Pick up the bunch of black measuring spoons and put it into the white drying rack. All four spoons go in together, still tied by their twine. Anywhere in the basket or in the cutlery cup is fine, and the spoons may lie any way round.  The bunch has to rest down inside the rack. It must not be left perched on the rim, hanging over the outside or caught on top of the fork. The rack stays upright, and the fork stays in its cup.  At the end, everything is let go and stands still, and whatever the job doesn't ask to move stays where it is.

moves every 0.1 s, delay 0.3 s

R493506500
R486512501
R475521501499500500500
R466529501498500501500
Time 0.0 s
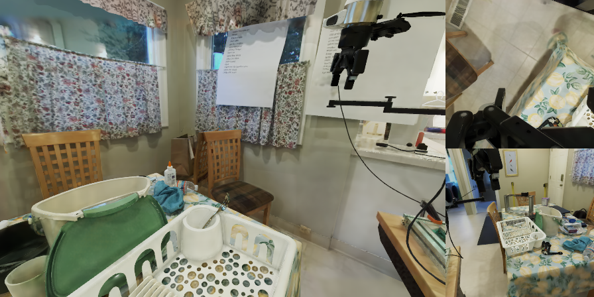C515 R596491404504599517491517402088e683428313

R467527500
R465528501
R463528501498502502500
R460530500497502502500
R468523500498501502500
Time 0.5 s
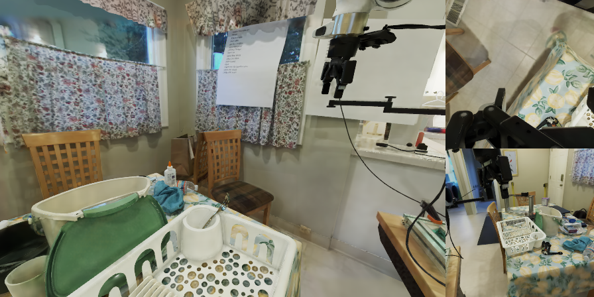C515 R587500405504599516492516402088e677426317

R467523501498501501500
R465523502498501502500
R460526502497502502500
R467520502498502501500
R465522503
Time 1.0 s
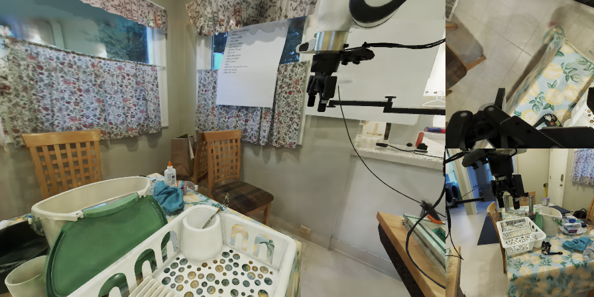C515 R577510405504599513493514401088e668424322

R462523503498502501500
R458527502498502502500
R466521503498502502500
R465522503
R463523504498501501500
